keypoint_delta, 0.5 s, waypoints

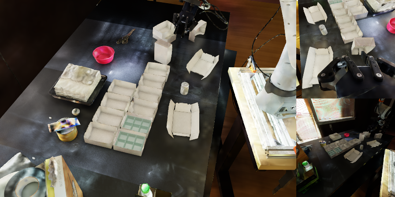R 163 753 1098, -40 72 -56, -81 1 59, 42. Camera 916, 0 76 65, 100 0 0

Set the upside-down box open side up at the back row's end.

R510565531477464480490463470
